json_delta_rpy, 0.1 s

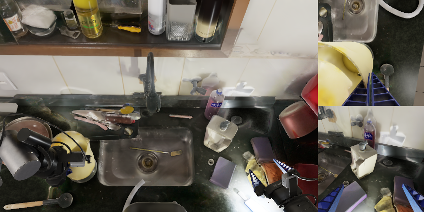R 338 -420 191, 89 36 -28, 38 -93 0, 103. L 305 261 233, 12 -26 -96, -99 -10 -10, 6. Camera 36 -18 1160, 49 -2 -87, 0 -100 2

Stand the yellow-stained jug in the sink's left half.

{"left": {"position": {"x": 0.4, "y": 1.2, "z": -0.6}, "rotation": {"roll": 0.1, "pitch": 0.1, "yaw": 0.1}, "grip": 0.00}}
